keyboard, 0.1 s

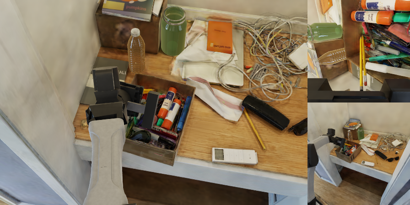R -110 667 474, 18 67 72, -19 74 -64, 34. Camera 816, 0 84 54, 100 0 0

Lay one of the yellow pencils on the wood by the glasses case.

> x1
